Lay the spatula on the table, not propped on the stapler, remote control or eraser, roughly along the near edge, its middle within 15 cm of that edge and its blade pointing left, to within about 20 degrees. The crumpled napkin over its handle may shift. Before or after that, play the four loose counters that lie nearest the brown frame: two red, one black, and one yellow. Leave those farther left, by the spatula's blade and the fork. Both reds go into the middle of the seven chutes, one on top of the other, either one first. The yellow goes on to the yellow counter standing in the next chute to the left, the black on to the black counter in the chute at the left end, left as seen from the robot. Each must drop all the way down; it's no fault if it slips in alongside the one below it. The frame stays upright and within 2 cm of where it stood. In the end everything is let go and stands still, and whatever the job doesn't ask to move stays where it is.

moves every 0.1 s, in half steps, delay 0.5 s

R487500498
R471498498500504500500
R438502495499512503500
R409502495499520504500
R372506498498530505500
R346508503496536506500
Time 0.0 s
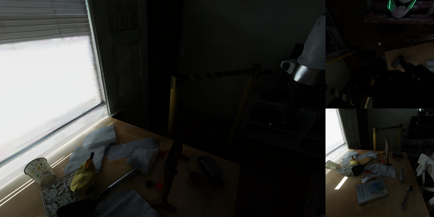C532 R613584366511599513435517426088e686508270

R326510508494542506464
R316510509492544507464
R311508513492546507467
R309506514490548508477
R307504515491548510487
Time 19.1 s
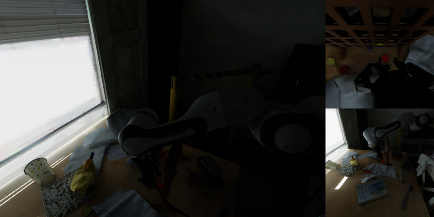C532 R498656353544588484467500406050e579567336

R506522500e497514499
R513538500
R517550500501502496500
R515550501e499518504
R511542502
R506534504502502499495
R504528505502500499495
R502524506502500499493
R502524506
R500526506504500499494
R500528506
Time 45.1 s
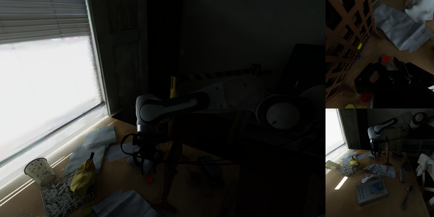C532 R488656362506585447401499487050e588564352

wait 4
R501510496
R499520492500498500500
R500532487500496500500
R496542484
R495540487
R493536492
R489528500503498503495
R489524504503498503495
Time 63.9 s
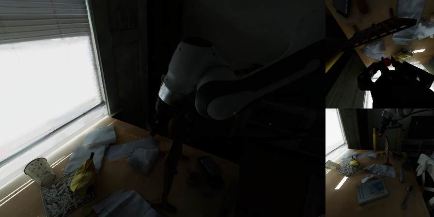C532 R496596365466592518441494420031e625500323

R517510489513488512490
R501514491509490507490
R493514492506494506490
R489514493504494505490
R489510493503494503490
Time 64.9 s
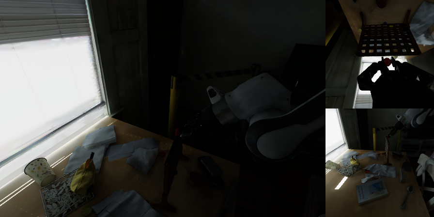C532 R517599365436573526463501407031e641494313

R490492489
R490494491
R494496496
hold
hold
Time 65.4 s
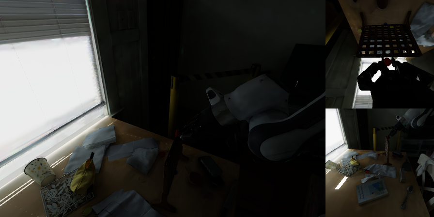C532 R517600365436573525464501407031e640494314

hold
R500502500
R497506499
R497510499
R498514501
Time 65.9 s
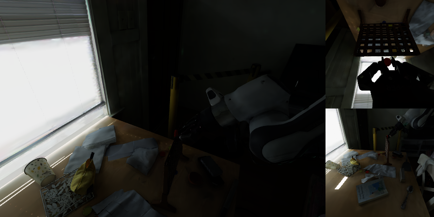C532 R516600363435572525465500406031e640494315

R500512500
R501510502
R500506500
hold
hold
hold
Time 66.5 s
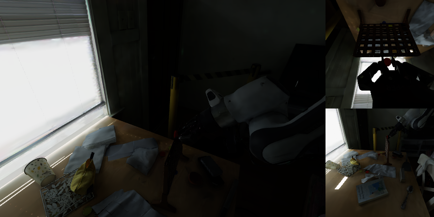C532 R516601363435572525465500406031e639494315

hold
R501498502500500500520
R501498502500500500520
R500496500500500500520
R500494500500500500512
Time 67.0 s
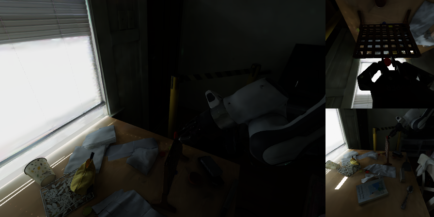C532 R516602363435572525465500406031e638495315

R502482499
R504470501499502498500
R503456509495504491500
R502448518493504486500
R496442536487508477500
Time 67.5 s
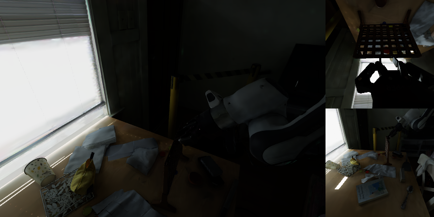C532 R516602363435572525464500407049e638495315

R487440547483514470500
R471450561471520462500
R457460575465526455500
R444484586456534454500
R430508594451538454500
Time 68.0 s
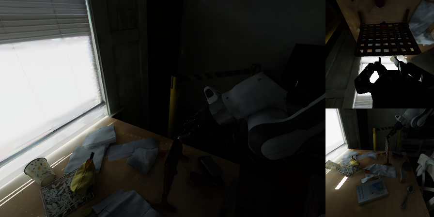C532 R515598365439576524462499408051e640494314

R423542594446542458500
R420566591444546463500
R427592582445550471500
R438604569447552477500e361618604
R455616552450552484500e392610596
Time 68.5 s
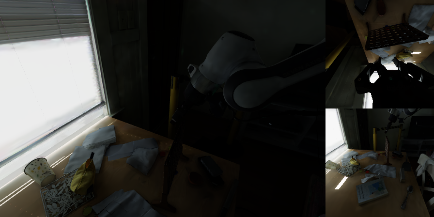C532 R513590377462591517447494415051e637496316

R468620539451554488500
R484618525454554491500
R493616517456554490500
R500610513455554489500
R507606512452554485500
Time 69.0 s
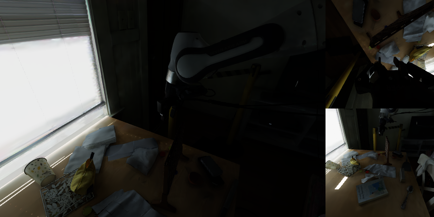C532 R507607397486599495419485444051e611510330

R509596518449554482500
R509588524444554482500
R503576525446550486500
R498568524447546489500
R488558513454538496500
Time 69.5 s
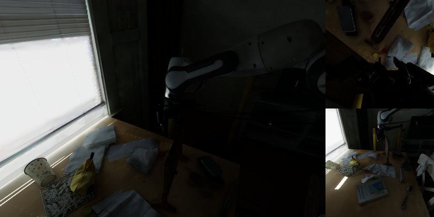C532 R512632405491597477403486481051e601527344

R480550503460532502500
R471536491470520506500
R468522482477512508500
R466500476484506508500
R466482476486504509500
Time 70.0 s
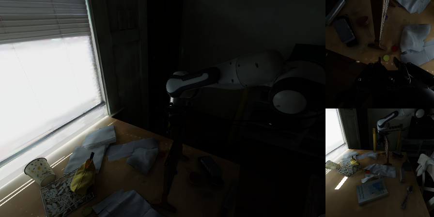C532 R519649411493590457401499513051e598544356

R468472476486502509500
R471470479487502511500
R473472478486500509500
R475474477486500509500
R479480482490500508500
